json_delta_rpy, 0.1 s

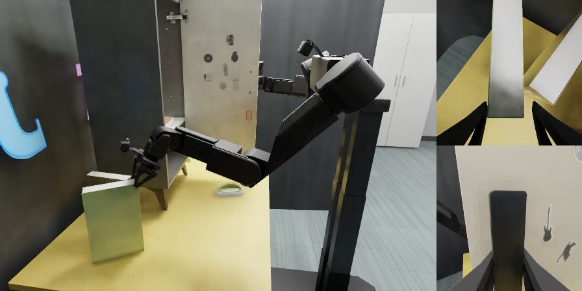R 280 -400 524, 44 88 16, 90 -45 0, 29. L 629 197 271, 50 28 -82, 52 -85 2, 53. Camera 242 985 698, 13 -93 -34, -99 -14 0

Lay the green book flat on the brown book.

{"right": {"grip": 0.23}, "left": {"position": {"x": 1.0, "y": 0.0, "z": -6.1}, "rotation": {"roll": -0.1, "pitch": 0.0, "yaw": 0.1}, "grip": 0.54}}
